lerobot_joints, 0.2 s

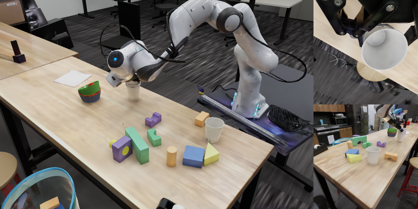R joints -14 31 -7 -89 -39 96 -52, 508 -366 114, -53 -53 -66, 70 -71 0, 76. Camera 1161 683 745, -52 -67 -53, -79 62 0
{"j1.pos": -14.1, "j2.pos": 31.2, "j3.pos": -6.9, "j4.pos": -89.2, "j5.pos": -39.4, "j6.pos": 95.9, "j7.pos": -52.3, "grip.pos": 85}

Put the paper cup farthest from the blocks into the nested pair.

{"j1.pos": -14.1, "j2.pos": 30.2, "j3.pos": -6.7, "j4.pos": -90.3, "j5.pos": -39.2, "j6.pos": 96.1, "j7.pos": -52.1, "grip.pos": 85}
